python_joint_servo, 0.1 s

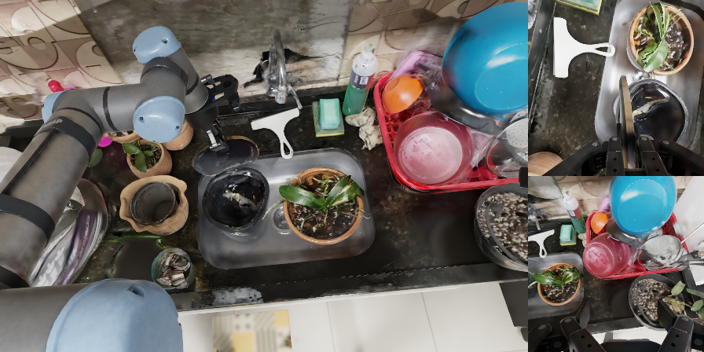R joints -73 -54 -113 -78 81 15, 373 -373 414, 45 -3 -89, 0 -100 3, 87. L joints -85 -106 -96 -73 78 77, 569 169 164, -8 -21 -97, -94 -31 15, 16. Camera 154 6 895, 41 7 -91, 3 -100 -7
right.servo_j([-1.268, -0.944, -1.969, -1.361, 1.415, 0.257])
right.gripper.move(0.087)
left.servo_j([-1.477, -1.859, -1.680, -1.278, 1.369, 1.337])
left.gripper.move(0.016)

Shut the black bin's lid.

left.servo_j([-1.499, -1.761, -1.831, -1.086, 1.402, 1.313])
left.gripper.move(0.000)
